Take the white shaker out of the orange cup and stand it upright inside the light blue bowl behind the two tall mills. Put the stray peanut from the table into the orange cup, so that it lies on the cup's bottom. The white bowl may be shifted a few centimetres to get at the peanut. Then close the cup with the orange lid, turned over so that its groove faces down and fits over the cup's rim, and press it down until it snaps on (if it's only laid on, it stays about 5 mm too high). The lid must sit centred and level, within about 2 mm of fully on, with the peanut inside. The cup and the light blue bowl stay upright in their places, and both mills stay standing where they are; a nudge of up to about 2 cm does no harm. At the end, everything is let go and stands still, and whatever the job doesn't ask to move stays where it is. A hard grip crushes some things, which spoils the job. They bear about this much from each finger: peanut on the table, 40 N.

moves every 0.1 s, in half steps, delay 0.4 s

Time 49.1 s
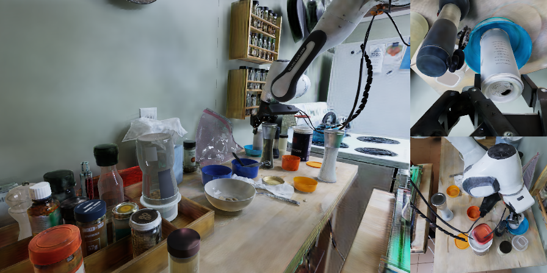C512 R566549510488593535407501463050e623424407

R494508503498500502512
R494508503498500502512
R494508501498500502508
R496510501
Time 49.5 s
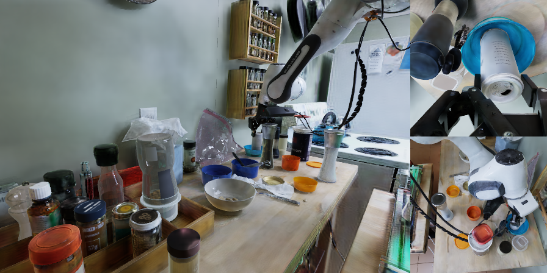C512 R566553512488594532407501463050e622427410

R498512500
R498508500
R498504500
R498500500
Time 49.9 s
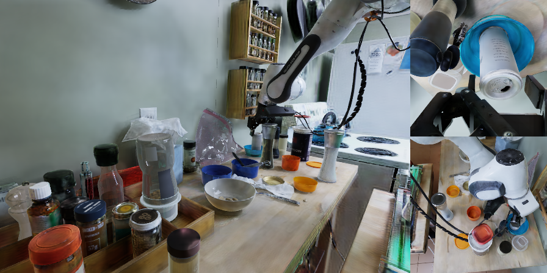C512 R565552512488594532407500463062e623427411

hold
hold
hold
hold
